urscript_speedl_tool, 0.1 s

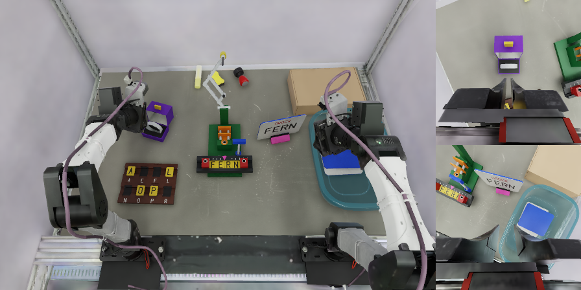R 277 760 437, -30 71 64, 90 0 43, 39. L -286 831 565, 23 70 67, 95 0 -32, 11. Camera 959, -3 87 49, 100 4 0

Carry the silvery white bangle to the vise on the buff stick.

speedl(in_tool([0.000, 0.000, 0.000, 0.00, 0.00, 0.00]), a=5) # right
rq_move(144) # right
speedl(in_tool([-0.135, -0.075, -0.058, 0.23, 0.03, -0.20]), a=5) # left
rq_move(225) # left
